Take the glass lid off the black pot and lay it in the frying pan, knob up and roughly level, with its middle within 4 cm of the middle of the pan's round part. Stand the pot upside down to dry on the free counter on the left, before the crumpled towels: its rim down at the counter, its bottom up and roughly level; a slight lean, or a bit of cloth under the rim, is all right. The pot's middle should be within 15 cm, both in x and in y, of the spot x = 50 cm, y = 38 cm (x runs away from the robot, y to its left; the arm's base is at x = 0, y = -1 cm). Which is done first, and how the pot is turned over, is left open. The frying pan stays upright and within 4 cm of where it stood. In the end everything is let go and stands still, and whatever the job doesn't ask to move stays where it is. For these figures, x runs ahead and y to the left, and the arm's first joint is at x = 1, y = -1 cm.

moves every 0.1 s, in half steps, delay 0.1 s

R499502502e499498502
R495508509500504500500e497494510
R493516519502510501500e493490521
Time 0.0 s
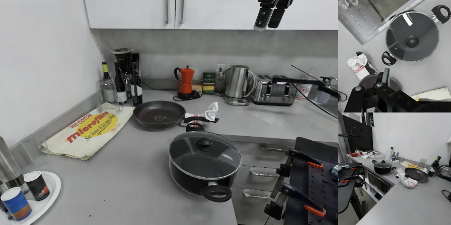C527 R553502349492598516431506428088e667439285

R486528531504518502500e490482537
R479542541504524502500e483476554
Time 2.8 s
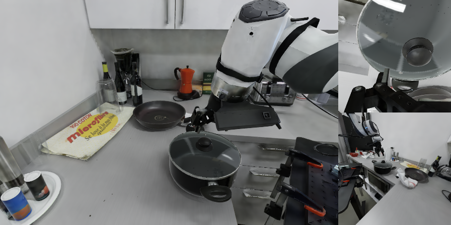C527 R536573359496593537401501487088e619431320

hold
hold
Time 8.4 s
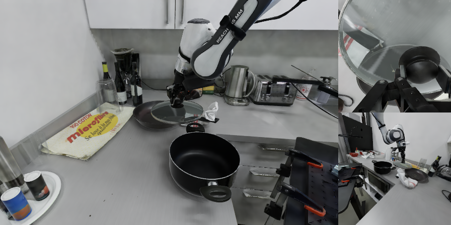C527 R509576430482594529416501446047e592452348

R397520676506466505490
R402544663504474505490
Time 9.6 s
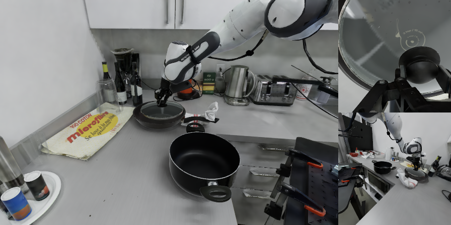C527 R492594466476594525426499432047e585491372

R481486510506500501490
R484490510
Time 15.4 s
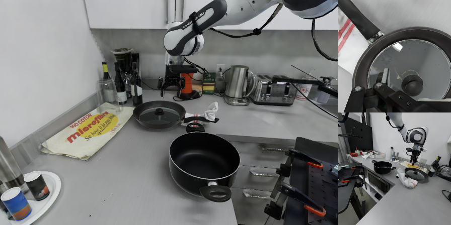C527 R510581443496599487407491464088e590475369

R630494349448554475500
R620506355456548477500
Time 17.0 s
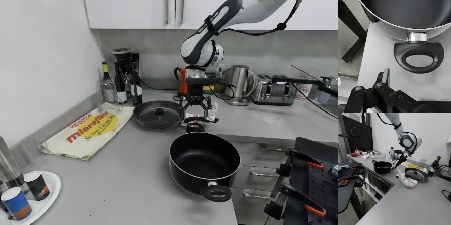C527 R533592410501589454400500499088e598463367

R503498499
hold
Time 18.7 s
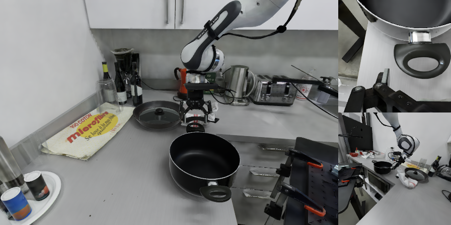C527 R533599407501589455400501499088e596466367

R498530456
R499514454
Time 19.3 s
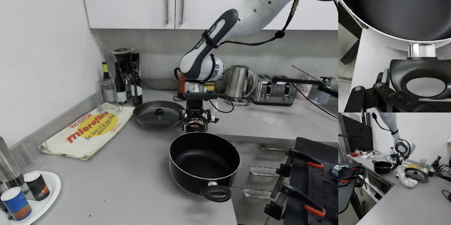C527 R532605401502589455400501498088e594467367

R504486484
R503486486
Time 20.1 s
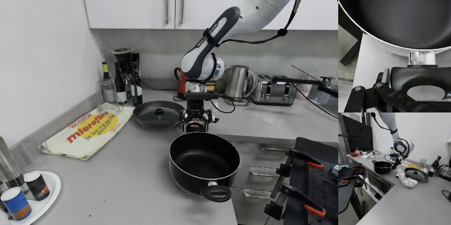C527 R532604399501589455400501498088e595464365

hold
hold
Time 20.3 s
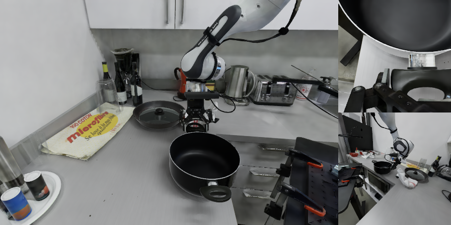C527 R533603398501589455400501499088e595464365

hold
R499502502
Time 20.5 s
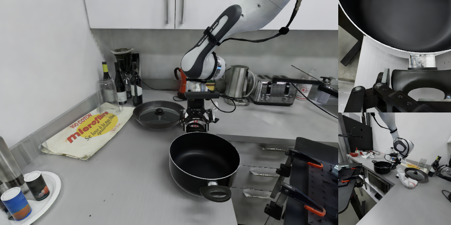C527 R533603398501589455400501499088e595464365

R498502504
hold
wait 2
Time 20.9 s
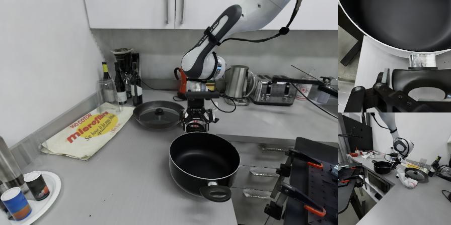C527 R533603399501589455400501499088e595464365

hold
R497504501
R499504502499498502460
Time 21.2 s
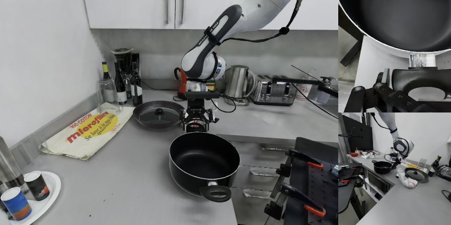C527 R533603398501589455400500499088e596464365

R499504502500498500460
R499504502500498500460
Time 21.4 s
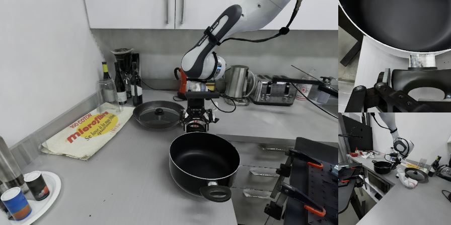C527 R533603398501589455400500499084e596464365

R499504502500498500460
R499504502500498500460
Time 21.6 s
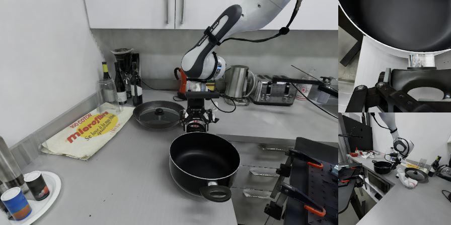C527 R533603398501589455400500499084e596464365

R499504502500498500460
R499504502
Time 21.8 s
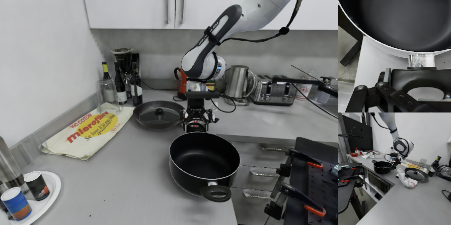C527 R533603398501589455400500499084e596464365

R499504502
R499504502
R499504502
R496500498500500500490
R493498496502502501490
R488494494503508499490
R483490489504512500490
R474486484507520499490
R470482480509528500490
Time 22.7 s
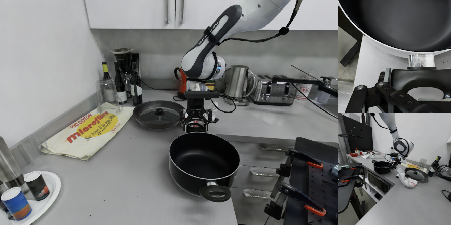C527 R532603398500590455400500501084e595464365

R467478472509536500490
R470474466510540498490
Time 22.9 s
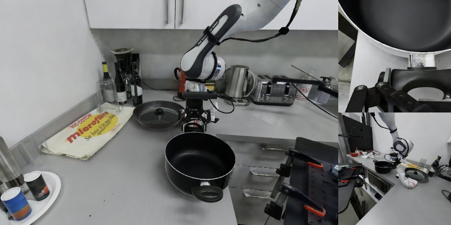C527 R529603398497590457400500507085e595463365

R472470458508542497490
R472468454508544497490
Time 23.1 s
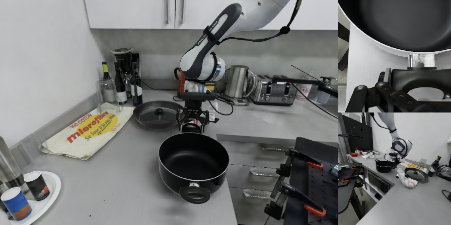C527 R527603397494591458401500514084e595463364

R472466449506548497490
R473464448506550497490
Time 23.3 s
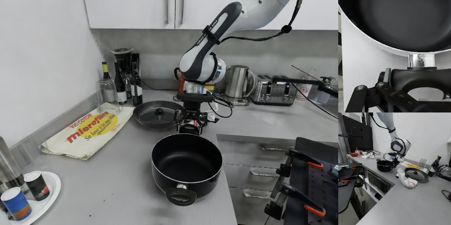C527 R523603394490591461403500525085e594461362

R470446444504550500490
R470428440504550502490
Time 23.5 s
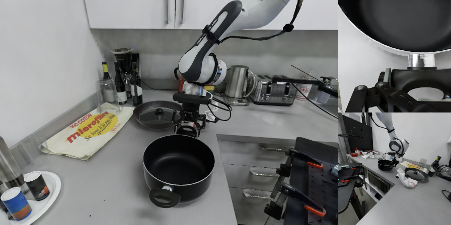C527 R520603391486592463406500533085e594460360

R468420436497550510490
R467416433493548514490
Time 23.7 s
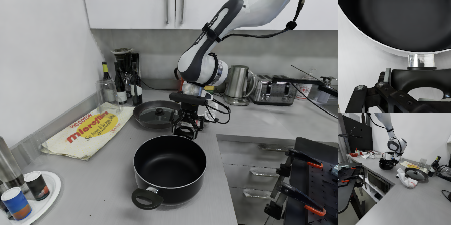C527 R516600387480591465411498546084e594457357

R466422431485546524490
R466428431481542533490
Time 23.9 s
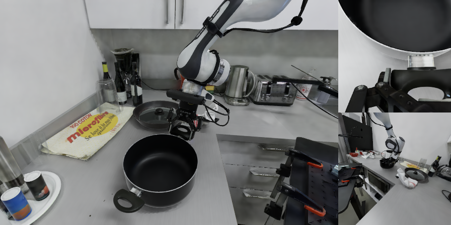C527 R512597383473589464416496553084e595455356

R465434432477534544490
R468438436477526553490
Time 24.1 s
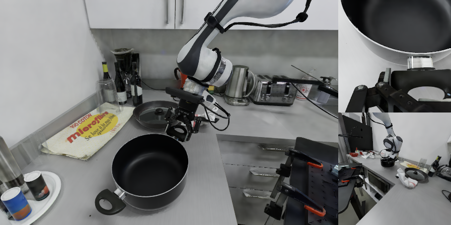C527 R507594377461584462422492563084e597454356

R470444441481518558490
R465450446487514561490
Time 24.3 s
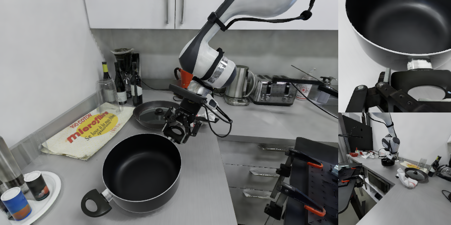C527 R503590372447575460428486568084e600453358

R464452448496504563490
R463452445502494566490
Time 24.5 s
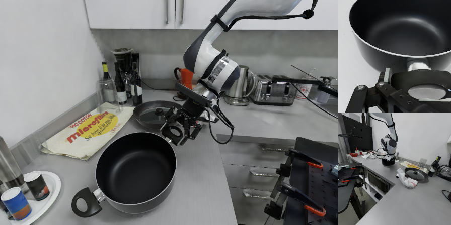C527 R500587367432562460435475572084e604454362

R470448446512484567490
R476446447520476566490
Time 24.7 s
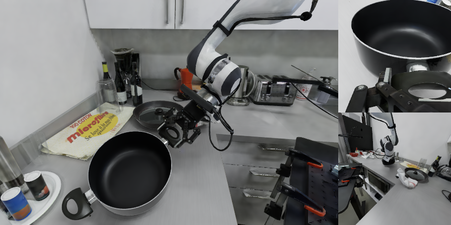C527 R497585363425551458437463569084e606456365

R487450451532472564490
R494452452542470562490
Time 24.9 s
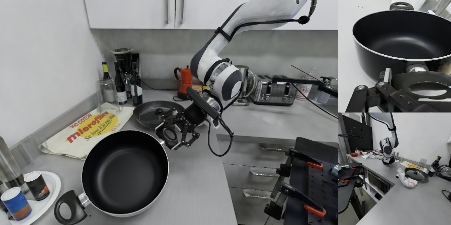C527 R495583360421543456439453563084e607458367

R503458454554468562490
R510466458560466563490
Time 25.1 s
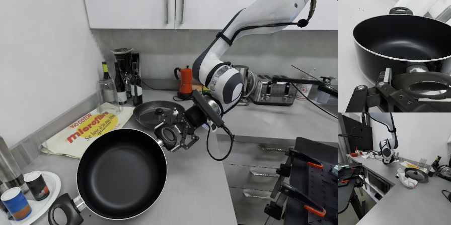C527 R494581357419536453442437552084e607459369

R518478464564468563490
R524490472563470560490
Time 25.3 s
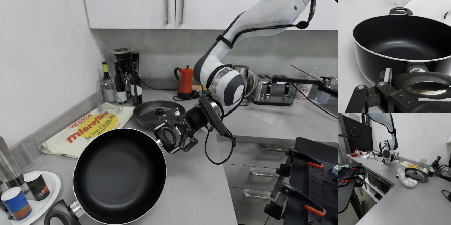C527 R494579353418530450451418531084e608460370

R529506479563474557490
R532518483564474556490
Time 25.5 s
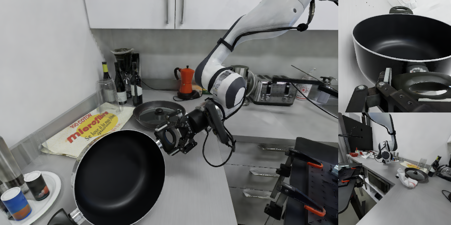C527 R495580351418525449463408514084e608462371

R530520486557478547490
R529520488550482539490
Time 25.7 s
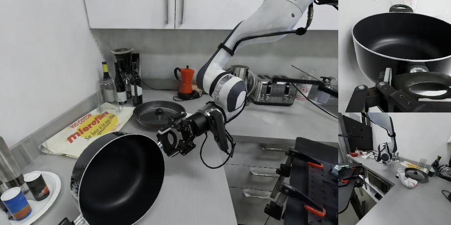C527 R497581350418522448476403498084e608464373

R523518494537488528490
R520516497528490519490
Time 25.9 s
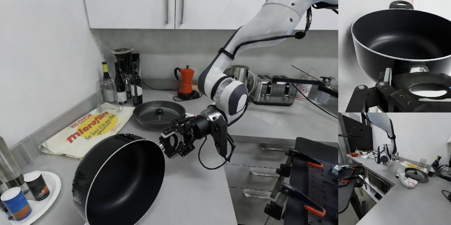C527 R498582349417519447485402488084e608466374

R516514499520494510490
R512512502512496504490
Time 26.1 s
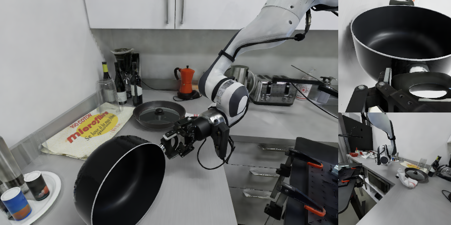C527 R498582349417518447489402483084e608466375

R512510502509498500490
R512510502505498498490
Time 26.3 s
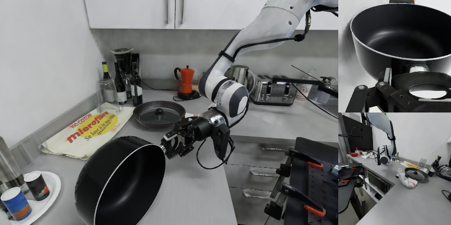C527 R498582349417518447490402481084e608467375

R512510502
R512510502
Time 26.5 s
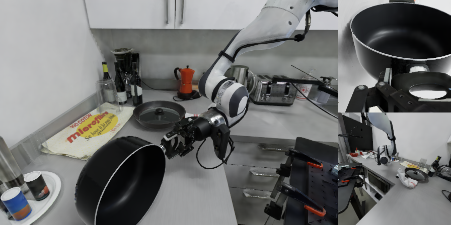C527 R498582349417518447491402481084e608467375

R512510502
R512510502
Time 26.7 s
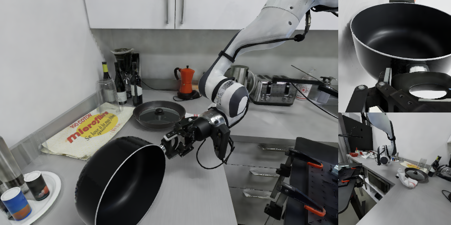C527 R498583349417518447491402481084e608467375

R511510501
R509508500
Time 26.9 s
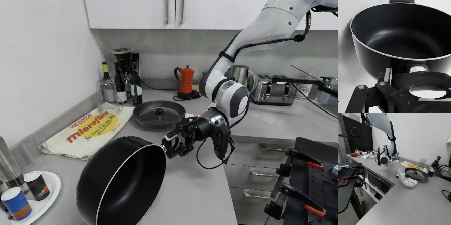C527 R499583349417518447491402481084e608467375

R507508499
R507508499
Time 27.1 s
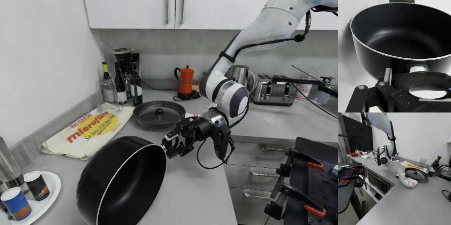C527 R499583349417518447492402481084e608467375

R507508499
R507508499
R507508499
R507508499
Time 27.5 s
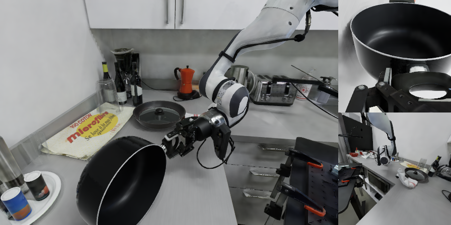C527 R499583349417518447492402480084e608466375

R507508499
R507508499
R507508499
R514508494506498501490
R522506491509496505490
R534504486516494513490
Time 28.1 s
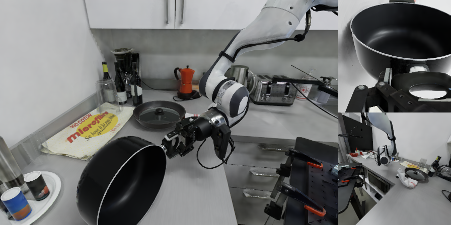C527 R499583349417518446492402480084e608466375

R545500478522492523490
R555498472531488532490
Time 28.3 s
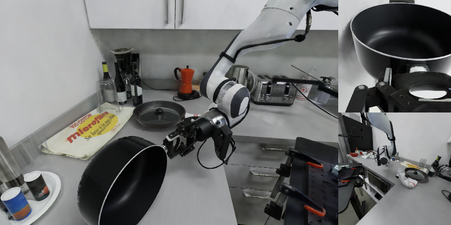C527 R501582348418516446497403477084e608467375

R564498468535486536490
R568500470537480537490
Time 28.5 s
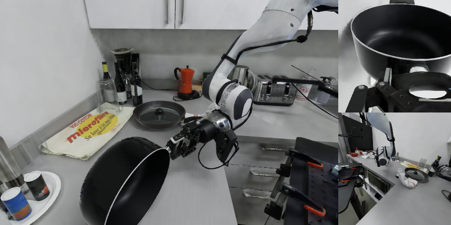C527 R503582346418514444503404471084e609467375

R567502471538474535490
R564504472542462531490
